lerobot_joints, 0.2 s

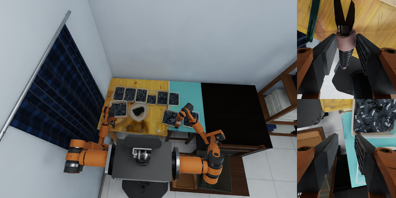R joints 141 -69 -127 -103 48 125 -31, 370 -249 165, 9 -2 -100, 98 -18 10, 24. L joints -95 -100 107 -113 10 120 -38, 379 329 77, 0 0 -100, 43 -90 0, 27. Camera -105 -35 1535, 46 3 -89, 6 -100 0
{"right_j1.pos": 140.6, "right_j2.pos": -69.3, "right_j3.pos": -126.6, "right_j4.pos": -103.2, "right_j5.pos": 47.8, "right_j6.pos": 125.1, "right_j7.pos": -30.9, "right_grip.pos": 34, "left_j1.pos": -94.8, "left_j2.pos": -100.4, "left_j3.pos": 107.1, "left_j4.pos": -112.8, "left_j5.pos": 9.7, "left_j6.pos": 119.9, "left_j7.pos": -38.5, "left_grip.pos": 38}

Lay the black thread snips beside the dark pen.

{"right_j1.pos": 140.6, "right_j2.pos": -69.3, "right_j3.pos": -126.6, "right_j4.pos": -103.2, "right_j5.pos": 47.8, "right_j6.pos": 125.1, "right_j7.pos": -30.9, "right_grip.pos": 36, "left_j1.pos": -92.6, "left_j2.pos": -97.8, "left_j3.pos": 107.8, "left_j4.pos": -108.7, "left_j5.pos": 7.0, "left_j6.pos": 113.6, "left_j7.pos": -40.7, "left_grip.pos": 0}
